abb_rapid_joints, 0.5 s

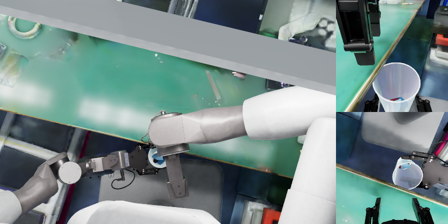R joints 92 13 -123 -113 -15 -4 60, 237 -10 30, 3 1 -100, -26 97 0, 59. L joints 8 43 55 -87 -11 -25 -20, 198 10 -70, 24 -92 -31, -97 -25 0, 56. Camera 151 -20 1113, 15 2 -99, 10 -99 0
T_ROB_R: MoveAbsJ [91.8,13.5,-123.4,-112.6,-14.6,-4.2,59.7], vmax, fine, tool0;
T_ROB_R: g_MoveTo 58.5;
T_ROB_L: MoveAbsJ [8.1,43.0,55.3,-87.3,-11.3,-25.3,-20.3], vmax, fine, tool0;
T_ROB_L: g_MoveTo 56.1;

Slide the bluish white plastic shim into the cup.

T_ROB_R: MoveAbsJ [99.0,26.1,-126.4,-117.1,-16.6,-13.7,57.7], vmax, fine, tool0;
T_ROB_R: g_MoveTo 70.2;
T_ROB_L: MoveAbsJ [13.2,49.5,54.9,-97.7,-10.3,-22.9,-16.1], vmax, fine, tool0;
T_ROB_L: g_MoveTo 43.4;
